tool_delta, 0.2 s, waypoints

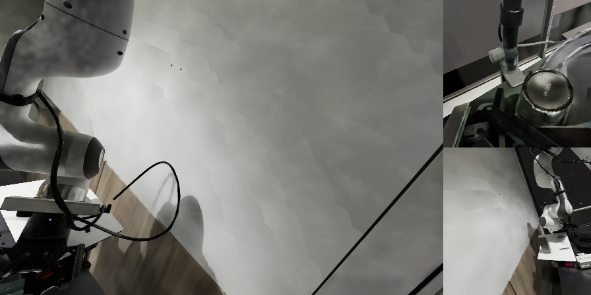R -165 463 210, 35 56 -75, -90 0 -43, 89. Camera 522, 11 24 96, 90 -43 0

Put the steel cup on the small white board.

R496502519500499500499
